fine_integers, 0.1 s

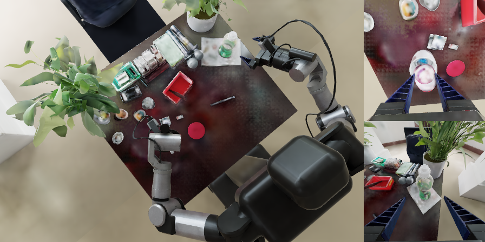R 473 -341 205, 82 22 -53, 26 -97 0, 103. L 389 221 113, 11 -1 -99, -8 -100 0, 54. Camera 325 175 1415, 6 -5 -100, -64 -77 0
47268,-34102,20550,-26204,-3414,-14517,10278,38901,22126,11335,31259,-1286,1678,5446

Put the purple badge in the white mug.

47276,-34102,20569,-26209,-3418,-14535,10334,39147,22361,9938,31298,-1263,1802,3902
